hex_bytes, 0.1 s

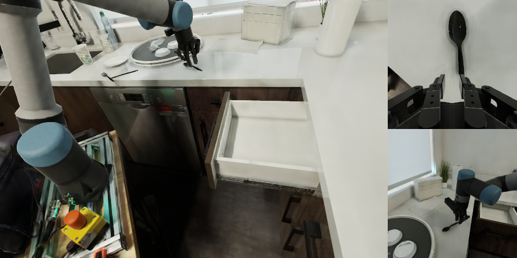R -69 369 870, 12 99 4, 81 -12 58, 23. Camera 420, -11 67 73, 99 16 0

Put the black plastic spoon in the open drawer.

82580E7FF81C80B7E9BA7
